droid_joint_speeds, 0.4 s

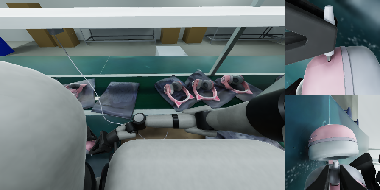R joints -28 7 -84 -93 -60 -32 -12, 160 284 87, -46 83 -31, -3 34 94, 10. L joints -65 106 -102 -117 -58 -32 -9, 205 323 72, 14 -30 -94, -55 77 -32, 61. Torso joints 561. Base. Camera 65 62 552, 69 0 -72, 0 -100 0

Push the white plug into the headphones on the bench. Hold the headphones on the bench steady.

[-0.01, 0.01, -0.02, -0.04, 0.01, 0.03, -0.01, 1.00, 0.00, 0.01, -0.01, -0.01, 0.00, 0.03, 0.00, 0.50, 0.000, 0.000, 0.000, 0.000]
